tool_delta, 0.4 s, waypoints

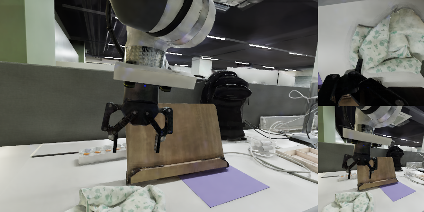R -43 141 335, -5 100 -5, -97 -6 -24, 88. Camera 309, 1 11 99, 100 -5 0

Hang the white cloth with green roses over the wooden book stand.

R488572545504498499500
